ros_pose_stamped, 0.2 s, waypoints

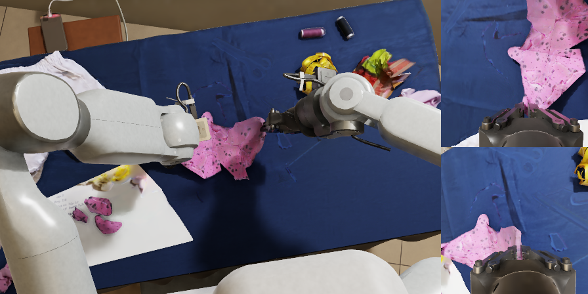R 390 -118 90, 11 41 -91, -15 -89 -42, 9. L 408 90 82, 24 3 -97, -97 -7 -24, 9. Camera 125 21 1315, 19 -3 -98, -15 -99 0
right_pose: {position: {x: 0.3896, y: -0.1180, z: 0.0897}, orientation: {x: -0.972, y: 0.087, z: -0.036, w: 0.213}}
right_gripper: {position: 0.0089}
left_pose: {position: {x: 0.4079, y: 0.0896, z: 0.0819}, orientation: {x: -0.729, y: 0.674, z: -0.077, w: 0.092}}
left_gripper: {position: 0.0090}

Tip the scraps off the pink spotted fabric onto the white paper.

right_pose: {position: {x: 0.3876, y: -0.1187, z: 0.0785}, orientation: {x: -0.973, y: 0.088, z: -0.033, w: 0.209}}
right_gripper: {position: 0.0000}
left_pose: {position: {x: 0.4086, y: 0.0927, z: 0.0708}, orientation: {x: -0.729, y: 0.674, z: -0.086, w: 0.079}}
left_gripper: {position: 0.0000}
